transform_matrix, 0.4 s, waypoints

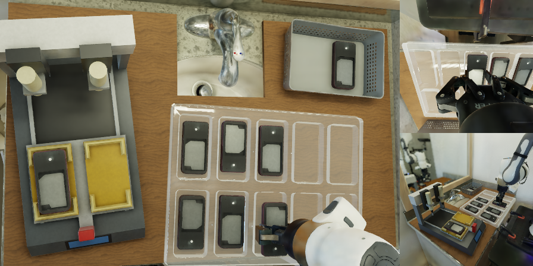R 317 -126 59, 0 -1 -100, -3 100 -1, 54. Camera 435 236 868, 8 -23 -97, 6 -97 23
matrix: -0.999 -0.032 -0.002 0.317 -0.032 0.999 -0.015 -0.126 0.003 -0.015 -1.000 0.059; gripper: 0.054

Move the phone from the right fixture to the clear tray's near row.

matrix: -1.000 -0.022 -0.001 0.325 -0.022 1.000 0.002 -0.127 0.001 0.002 -1.000 0.041; gripper: 0.014
